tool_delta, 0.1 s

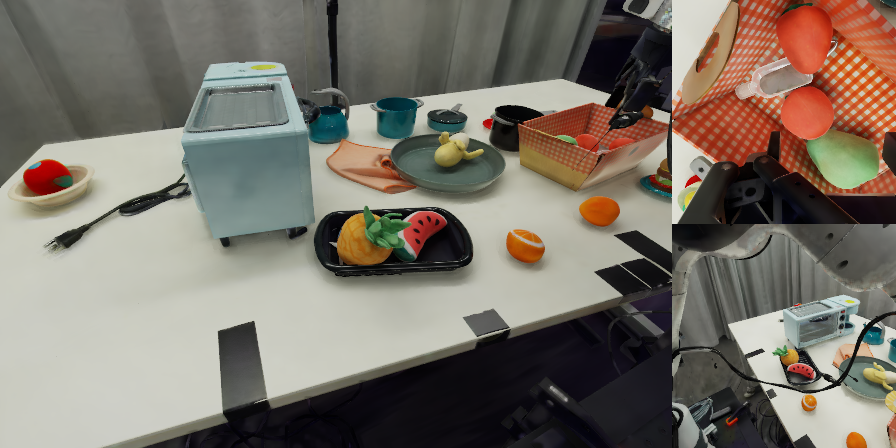R 574 266 687, -4 98 19, -40 16 -90, 76. Camera 388, -2 62 79, 100 3 0

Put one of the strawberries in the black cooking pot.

R498494509503500498499
